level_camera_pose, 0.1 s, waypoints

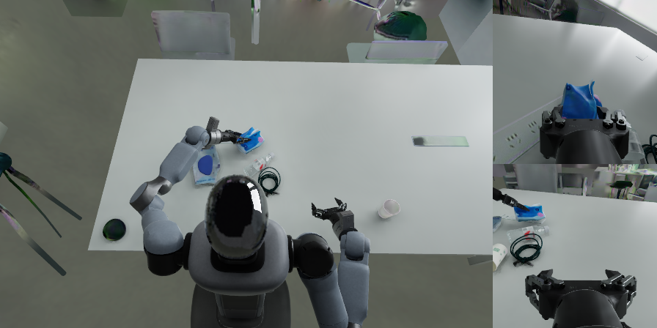R 338 1211 473, -15 58 80, 98 -2 20, 103. L 1 1265 838, 73 58 37, 63 -35 -69, 67. Camera 1343, 0 88 47, 100 0 0
R585803368485558580598498520103 L500816459573558537563465431067

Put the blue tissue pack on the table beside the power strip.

L510816463572556541566463435063
